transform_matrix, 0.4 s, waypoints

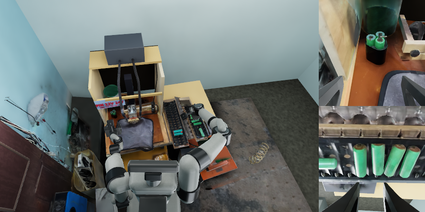R 517 -298 94, 6 -21 -98, 96 30 0, 26. L 453 307 91, 92 23 -33, 25 -97 0, 65. Camera -193 -10 1291, 56 -1 -83, 1 -100 2
right matrix: -0.288 0.955 0.065 0.517 0.933 0.295 -0.206 -0.298 -0.216 0.001 -0.976 0.094; gripper: 0.026
left matrix: 0.317 0.248 0.915 0.453 0.082 -0.969 0.234 0.307 0.945 0.001 -0.328 0.091; gripper: 0.065

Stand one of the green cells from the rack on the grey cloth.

right matrix: -0.262 0.963 0.067 0.502 0.939 0.270 -0.212 -0.309 -0.222 0.007 -0.975 0.036; gripper: 0.027
left matrix: 0.317 0.248 0.915 0.453 0.082 -0.969 0.234 0.308 0.945 0.001 -0.327 0.091; gripper: 0.066
